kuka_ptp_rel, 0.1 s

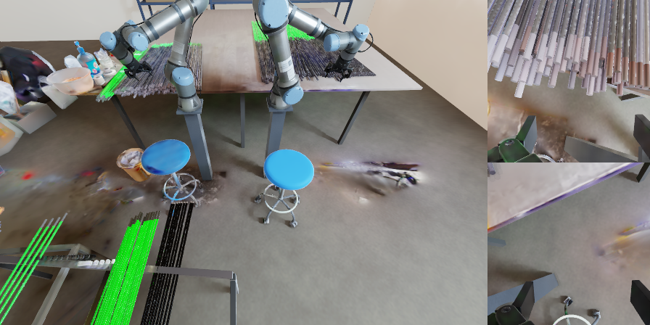R joints -172 -68 -135 -63 111 -58, 5 -623 165, 35 -1 -94, -38 -91 -14, 88. L joints 34 -62 -134 -98 69 112, 91 570 164, 51 -12 -85, 20 -95 25, 87. Camera -1160 -15 759, 65 -2 -76, -4 -100 0

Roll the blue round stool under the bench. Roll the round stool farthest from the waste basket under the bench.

R: PTP_REL {A1 -4.55, A2 -1.85, A3 -0.50, A4 1.24, A5 0.41, A6 -3.50}
L: PTP_REL {A1 3.19, A2 -2.53, A3 -0.32, A4 1.21, A5 0.79, A6 2.78}
